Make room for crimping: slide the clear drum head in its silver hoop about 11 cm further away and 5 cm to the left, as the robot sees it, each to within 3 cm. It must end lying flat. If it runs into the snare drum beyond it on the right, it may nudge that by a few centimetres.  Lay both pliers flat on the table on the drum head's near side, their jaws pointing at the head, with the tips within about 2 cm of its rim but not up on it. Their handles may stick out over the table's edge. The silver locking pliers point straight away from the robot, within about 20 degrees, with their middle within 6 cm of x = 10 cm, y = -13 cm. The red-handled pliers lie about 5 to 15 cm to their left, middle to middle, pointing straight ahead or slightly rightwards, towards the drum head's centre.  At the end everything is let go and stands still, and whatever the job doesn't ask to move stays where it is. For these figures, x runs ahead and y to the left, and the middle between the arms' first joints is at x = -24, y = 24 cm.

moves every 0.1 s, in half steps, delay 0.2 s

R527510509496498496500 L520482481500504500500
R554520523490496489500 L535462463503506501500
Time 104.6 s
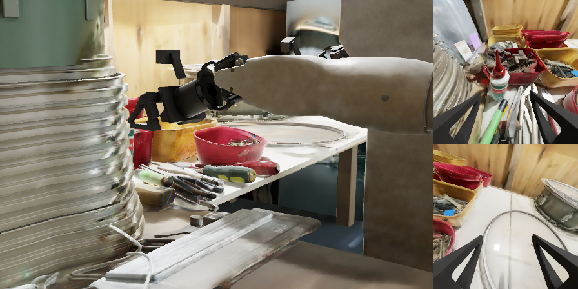C510 R532532620423536553547474584089e669521537 L463538518425540552558503581089e598521430

R584532534485494483491 L553450445503508501500
R596536537484492481491 L558450438502508499500
R599536534484492481489 L562446440502508499500
R599538534484492481494 L559444439503508501500
R599540534483492479491 L556450446502508499500
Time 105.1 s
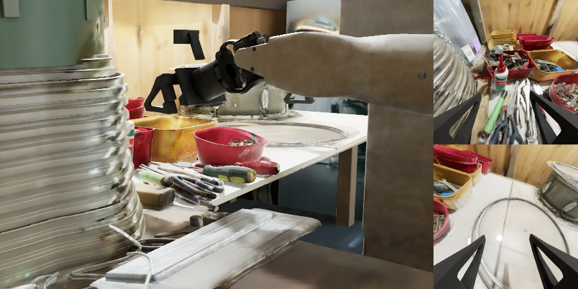C510 R550539627426551543538480590077e680515543 L475526507429539559564501577089e607512419

R603542536483490479494 L553456449500508500500
R609544540480490478490 L540466463e552454488
R614546542480492477493 L528474471500504500500e548468507
R608544538482492478491 L513486485
R599540534483492479495e535462530 L504496494
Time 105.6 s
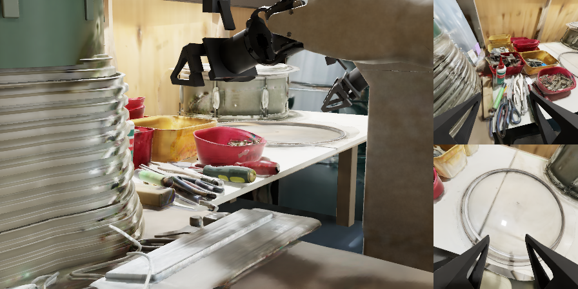C510 R575548636433569526527490596061e694505552 L487516496433538564569501572089e618499409

R583534528486494485494e520476519 L496498497
R570526528489496487500 L496498497e511508526
R549522518491496491500 L496498497e513510531
R538516514494496492500e503496505 L495498498
R522504514e495508494 L496498500
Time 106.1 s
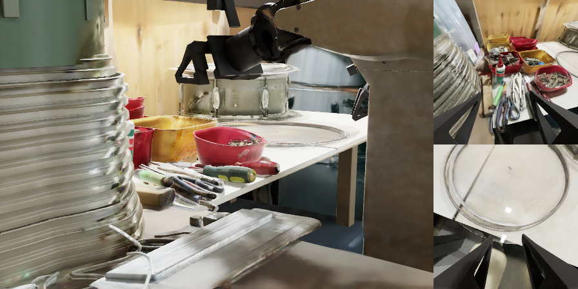C510 R594556642441580512520500598052e701497559 L488516495433538564569500572089e621498412

R506502508
hold
hold
hold
hold
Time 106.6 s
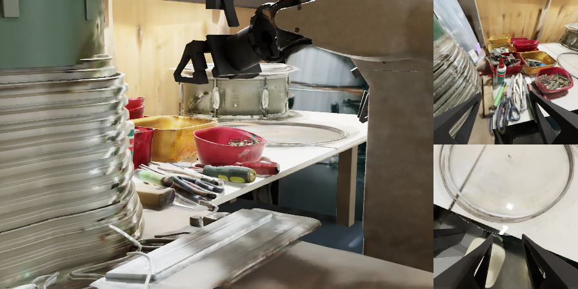C510 R597556644443581512519499598052e702496560 L487515495433538564569500572089e622499414

hold
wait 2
R498520501
R495540498500502500500
R484550499e469536486
R475546503498502501500e461540488
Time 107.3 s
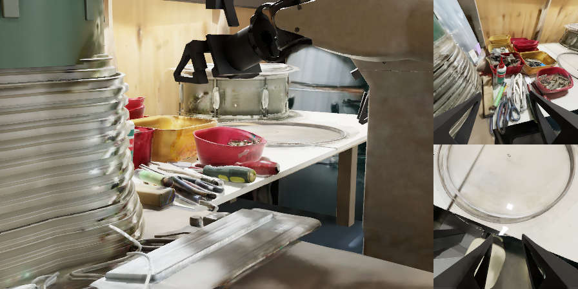C510 R597560644443581512520500598052e700498560 L487515495433538564569500572089e622499415

R446522513
R425502519
R416490528
R411486533
R413490527
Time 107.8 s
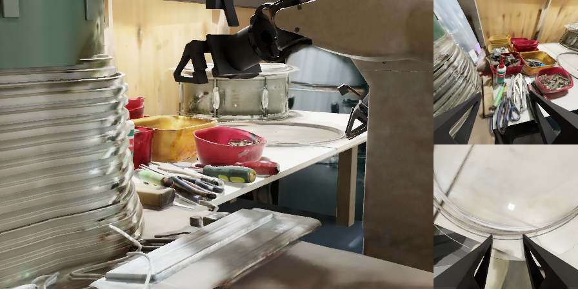C510 R582566646443581511522502598052e689508563 L487515495433538564569500572089e622499415

R416494524
R420494524
R423496525
R441496520
R457496517
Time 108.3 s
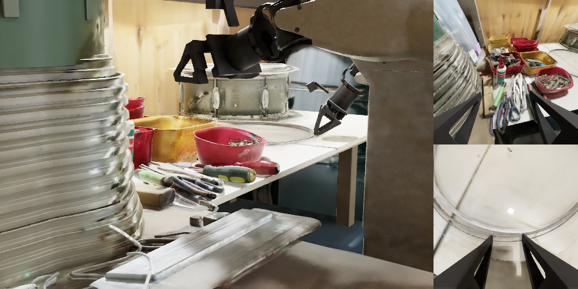C510 R564566650442581511521501598052e678515572 L487515495433538564569500572089e622499415

R479496512
R496500506
hold
R503502501
hold
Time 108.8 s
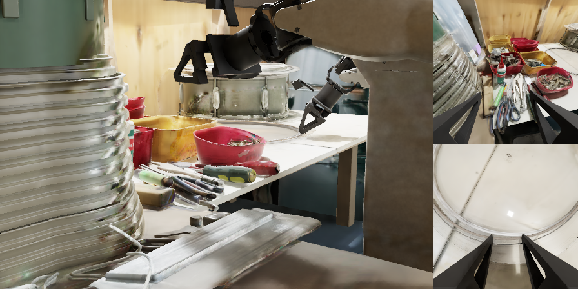C510 R558565652442580512521501598052e672517576 L487515495433538564569500572089e622499415

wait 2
R512476496500492496500
R521448492500482491500
R503440474503470487500
R482442464505464488500
R463456443505458488500
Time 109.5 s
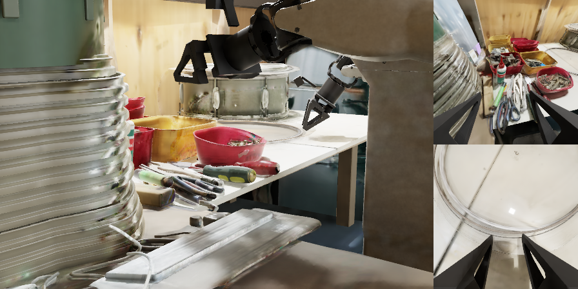C510 R560559650446584506511500599052e676512583 L487515495433538564569500572089e622499415

R450460435506456490500
R447462443507460492500
R450462453507464492500
R455464458506468495500
R456462461506470495500
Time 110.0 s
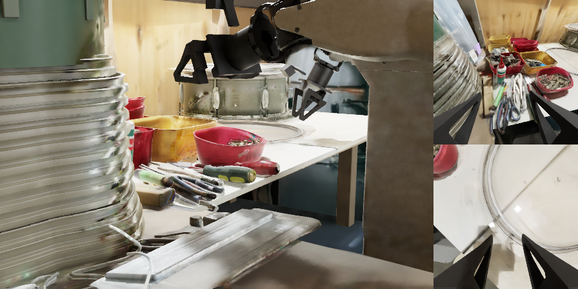C510 R550552632456589490475499597052e676502602 L487515495433538564569500572089e622499415

R457466463506472495500
R458468460504472496500
R459468467505474497500
R460470469505474497500
R458470465506474499500
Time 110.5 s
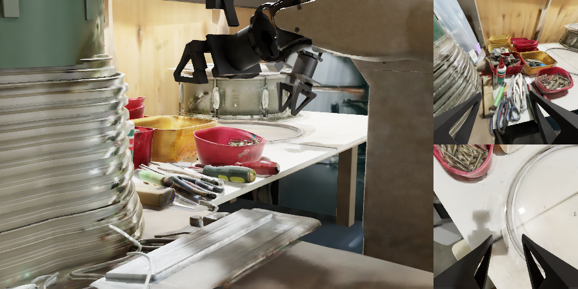C510 R542548620466592482451499587052e667497615 L487515495433538564569500572089e622499415

R456470466506474499500
R455472462506474499500
R455472462506474499500
R451472460506472499500
R450474458507470501500
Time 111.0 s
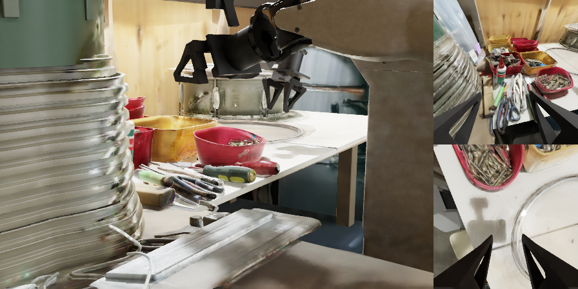C510 R534544609476595479431499573052e654496623 L487515495433538564569500572089e622499415

R447474451505470502500
R447476446504470500500e424520504
R443478443507466501500e418520501
R438482437507464501500
R437484431507462501500
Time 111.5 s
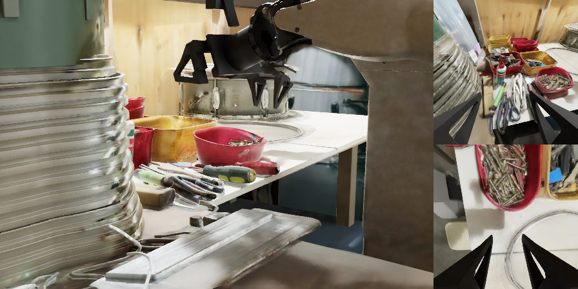C510 R524541597484597479415497553052e639498626 L487515495433538564569500572089e622499415

R431482433509462505500
R427482425509458505500
R425486416510456502500e380492501
R420486410511454504500e370482499
R415484408513448503500e359476494
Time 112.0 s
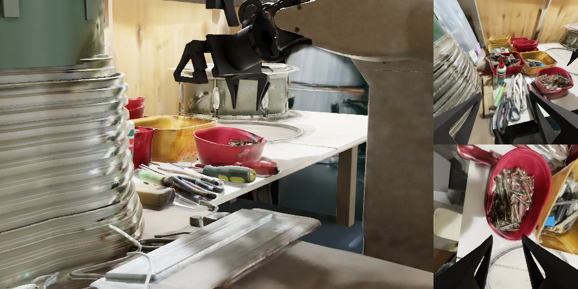C510 R510542576493598482402496518052e613500625 L487515495433538564569500572089e622499415

R408482405515446504500e351474482
R407482401515444504500e348472472
R409482393513444503495e351468464
R415482399511448504495e361464457
R418482407511452504500
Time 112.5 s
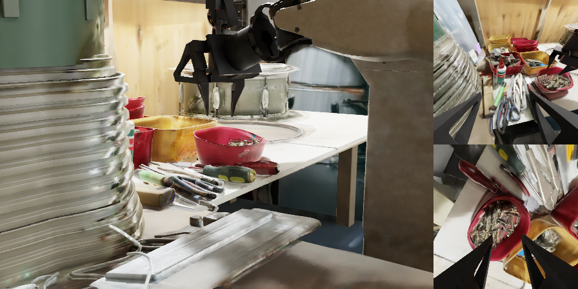C510 R495542557498599490402496480050e587496621 L487515495433538564569500572089e622499415

R422484409513454503500
R432506417510458502500e394460448
R440530423509462500500e407462448
R457548459507478501500
R472556485502492504500
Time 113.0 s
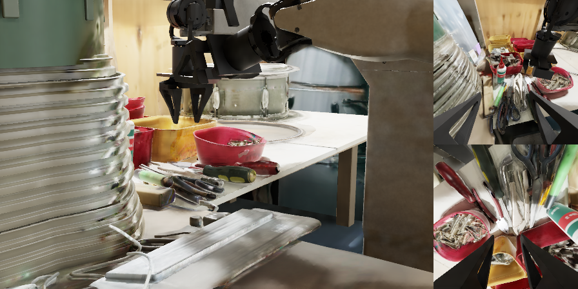C510 R479546536501600499417500444047e563490610 L487515495433538564569500572089e622499415

R494558501
R508556503e501506493
R504528496e496498497
hold
R491488500
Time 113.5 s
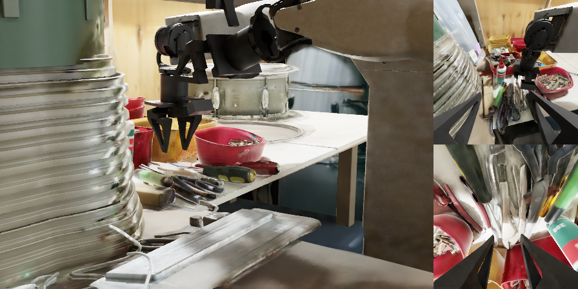C510 R477559535500600500419500441047e558490605 L487515495433538564569500572089e622499415

R492490502
R496494500
R497496499
hold
hold
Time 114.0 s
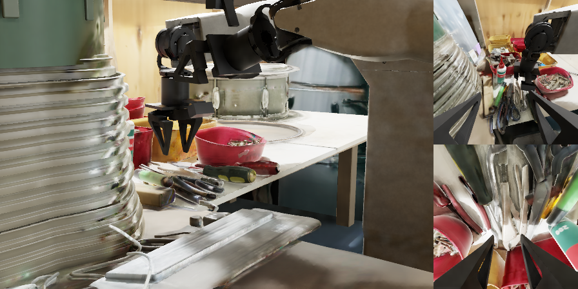C510 R476558535500600500419500441047e558490605 L487515495433538564569500572089e622499415

R496518497499498498489
R495540494499498498489
R496546493500500500491
R504544489
R511542490
R508538494
R504522496501498497467
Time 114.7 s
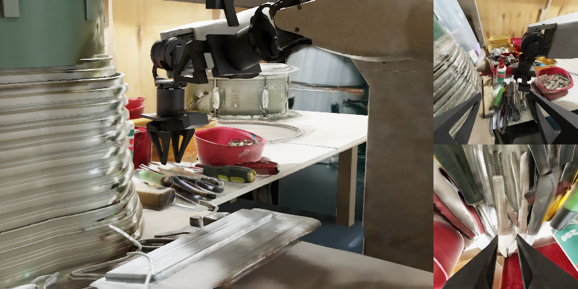C510 R474565535499600500419499441033e557492602 L487515495433538564569500572089e622499415

R504510496501498497467e506514490
R504508496500498500471e507514492
R508512494500500500471
R505508497500500500471
R504506496
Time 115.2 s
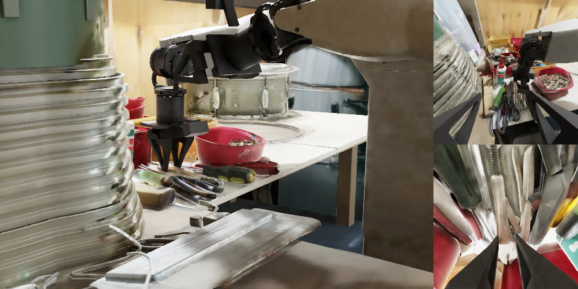C510 R474567535500600500419500441030e558494601 L487515495433538564569500572089e622499415

R505506497
R505506497
R505506497
R504506496
R504504496
R505504497
R504504500
R504504498
R504504498
R504504500
R503504501
R504504498
R504504498
R503504501
R503504501
R502494499
R500482500
R499474503
R495466503
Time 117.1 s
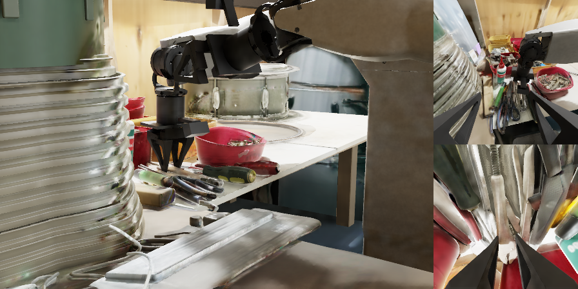C510 R474567535499600501420500441030e558494601 L487515495433538564569500572089e622499415

R496446500
R498430496
R506406495
R508392498
R520404517498500505490
